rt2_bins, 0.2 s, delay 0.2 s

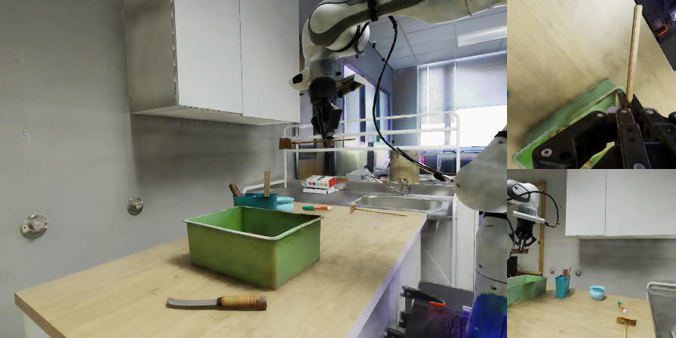R 382 8 308, -11 7 -99, -78 61 13, 6. Camera 75 786 292, 59 -81 -6, -81 -59 -4

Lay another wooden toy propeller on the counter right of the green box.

0 123 125 113 129 126 112 255
